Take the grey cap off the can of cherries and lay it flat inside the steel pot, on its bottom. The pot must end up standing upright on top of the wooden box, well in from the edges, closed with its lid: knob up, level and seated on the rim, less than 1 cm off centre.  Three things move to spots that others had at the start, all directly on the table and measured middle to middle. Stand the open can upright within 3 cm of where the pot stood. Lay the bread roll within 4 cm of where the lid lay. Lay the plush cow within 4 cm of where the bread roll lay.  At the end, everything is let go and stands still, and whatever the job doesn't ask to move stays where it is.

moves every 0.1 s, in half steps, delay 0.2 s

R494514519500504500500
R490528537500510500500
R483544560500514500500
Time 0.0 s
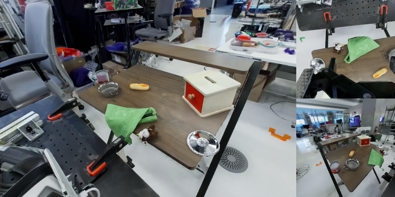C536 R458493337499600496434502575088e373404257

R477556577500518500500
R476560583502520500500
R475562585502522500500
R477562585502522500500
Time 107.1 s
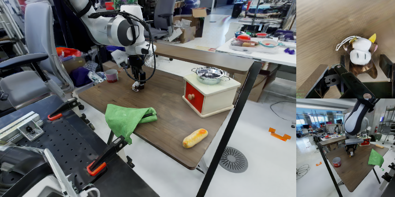C536 R479598420500600499460501592060e433459340

R498494498
hold
hold
hold
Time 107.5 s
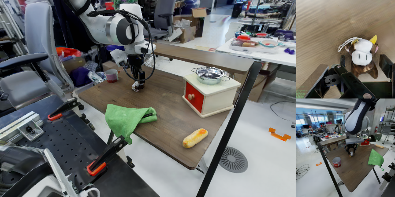C536 R479597419500600499460501592060e433457340

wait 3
R500482502
R500460502
R490426508502500500528
R479398510500500500528
R451404518498500502526
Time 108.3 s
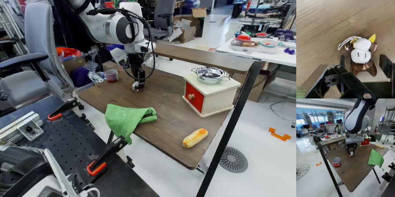C536 R479595420500600500461500592061e432455339

R427422525495498503516
R412444530495498505507
R407464533495500505500
R408476535495500503500
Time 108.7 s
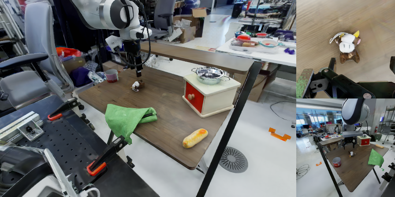C536 R475582425502600502460499592089e428448338

R413480534
R414482537
R416482539
R422484540
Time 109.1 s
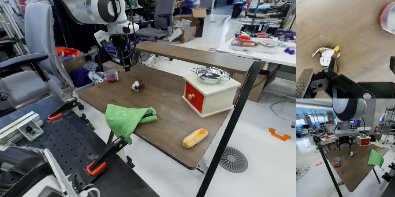C536 R463578431501600502460499592088e423446340

R447486529
R455492527
R464498525
R466500525
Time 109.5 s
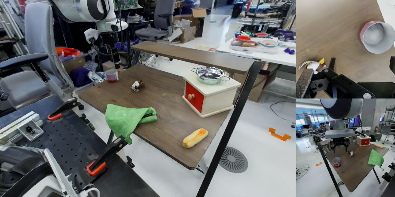C536 R450577436501600502460499592088e418445342

R465504527
R470506526
R478508524
R486514519
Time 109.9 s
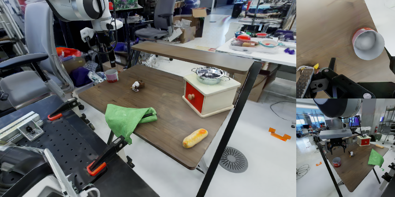C536 R444576439501600501460499592088e415445343

R492520519
R492524517
R492526517
R492526519
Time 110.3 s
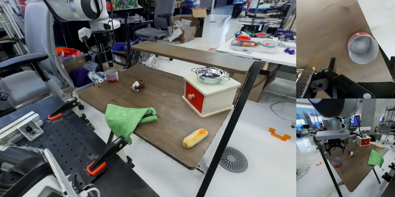C536 R441576441501600501460499592088e414446344

R494520519
R496516518
R499512516
R499508514
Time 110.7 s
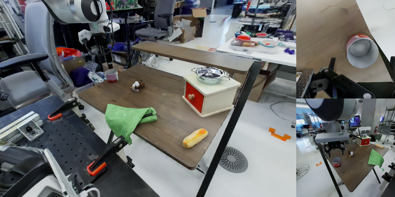C536 R440579441501600501460500592088e414447345

R499508512
R499508512
R499508512
R502506511
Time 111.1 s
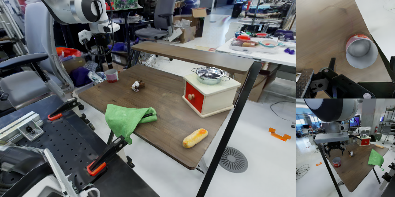C536 R440579442500600500460500592088e414448345

R503502507
R503500503
R504498499
R502496498
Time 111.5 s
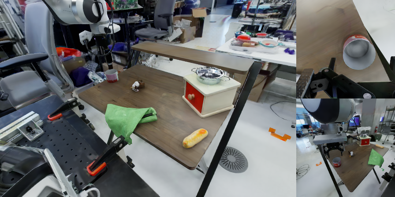C536 R440580443500600500460500592088e414451346

R501496496
R501498496
R501498496
R501498496
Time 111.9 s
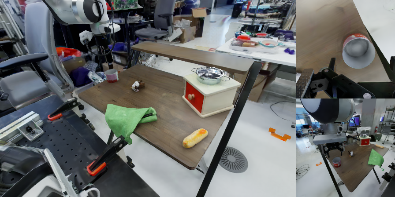C536 R440580443500600499460501592088e414451346

R501498496
R499498496
R498498498
R497498497
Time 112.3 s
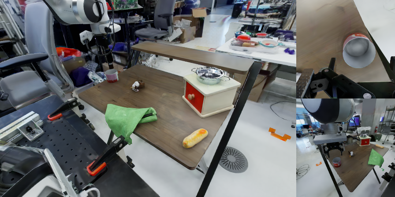C536 R440580443500600499460501592088e414451346

R498498498
R499498496
R499498496
R499498496
R499512496
R497528493
R497538493
R498546498
R501546504
R502542511
R505536515
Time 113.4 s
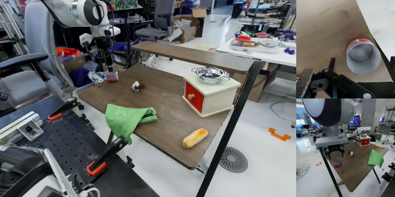C536 R439584441499600497460502592088e414452346

R506532518506500499500
R506530520506500499500
R507532522506500499500
R507530524507500497500
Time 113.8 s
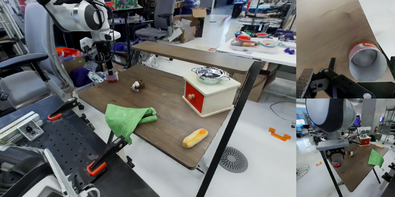C536 R439588439499600496460503592088e415454347

R507524526507500497500
R509520526507500497500
R509516526507500497500
R509514526507500497500
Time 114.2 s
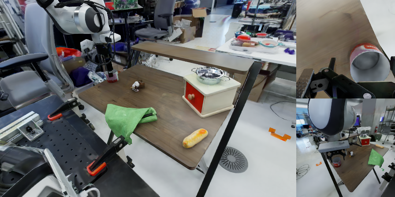C536 R439590439499600496460503592088e415455348

R507512524507500497500
R506512520
R505510513
R503506507
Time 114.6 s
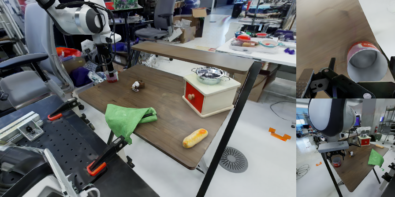C536 R439590441499600498460502592088e415456348

R501502504
hold
R500496498
R500496498
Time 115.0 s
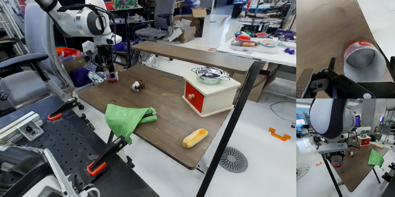C536 R440592443500600500460500592088e415458349

R501498496
R501498496
R501498496
R501498496
R499498496
R499498496
